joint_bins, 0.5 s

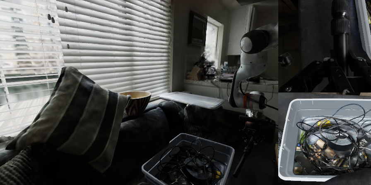R joints -32 47 -23 -125 48 137 0, 227 -328 -112, -2 42 -91, 99 -10 -7, 25. Camera 221 693 415, 66 -72 -21, -74 -67 -3

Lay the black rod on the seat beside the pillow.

116 157 138 149 136 137 118 0
